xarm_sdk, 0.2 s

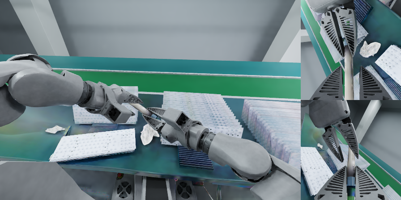R 138 37 228, 72 65 -25, 68 -58 45, 24. L 160 88 242, 60 -42 -68, -41 57 -72, 51. Base. Camera -235 26 568, 81 0 -59, 0 -100 0
right.set_servo_cartesian([138.4, 37.2, 228.2, 119.2, -59.4, 106.7])
right.set_gripper_position(167)
left.set_servo_cartesian([160.1, 88.0, 242.1, -133.4, 9.7, -134.2])
left.set_gripper_position(359)
base.move(0.0, 0.0, 0.0)

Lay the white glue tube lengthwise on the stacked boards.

right.set_gripper_position(0)
left.set_servo_cartesian([166.8, 87.6, 244.2, -133.0, 10.3, -133.8])
left.set_gripper_position(75)
